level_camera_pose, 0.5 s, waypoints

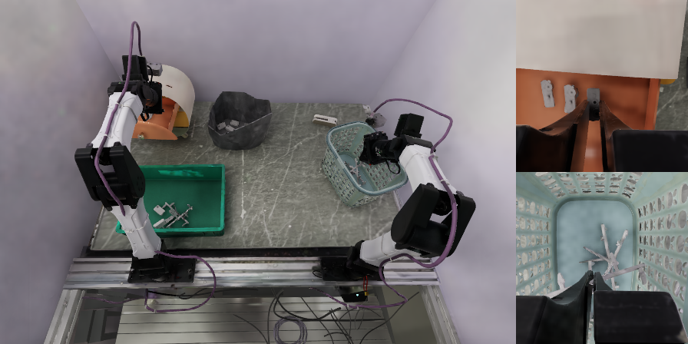R 406 706 492, -22 76 61, 94 0 34, 4. L -336 642 633, -11 73 68, 99 10 5, 13. Camera 852, 3 86 51, 100 -4 0
R602677373478576561594500534004 L416661408489573568599510505013

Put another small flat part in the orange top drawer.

R601691372477577559593501536001 L414660408487572569599512505000
